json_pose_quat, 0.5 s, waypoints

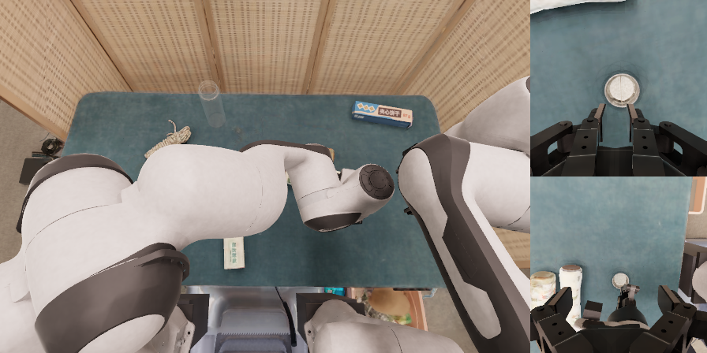R 315 -353 313, -2 1 -100, -100 -1 2, 85. L 294 -241 98, -1 0 -100, -25 -97 0, 21. Camera 139 -32 877, 35 -2 -94, -1 -100 2
{"right": {"position": [0.315, -0.353, 0.313], "rotation": [0.003, 0.709, -0.705, -0.012], "gripper": 0.085}, "left": {"position": [0.294, -0.241, 0.098], "rotation": [0.000, 0.992, -0.127, -0.005], "gripper": 0.021}}

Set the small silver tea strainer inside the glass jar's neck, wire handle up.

{"left": {"position": [0.297, -0.248, 0.077], "rotation": [0.003, 0.995, -0.095, 0.000]}}
